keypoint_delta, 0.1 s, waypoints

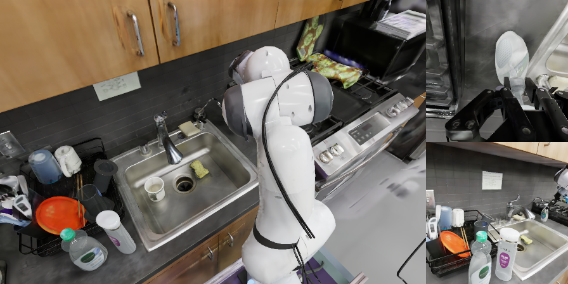R 126 712 897, -35 89 31, -68 -1 -73, 30. Camera 972, 0 72 69, 100 0 0

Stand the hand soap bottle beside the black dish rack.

R501505507480499481521500525
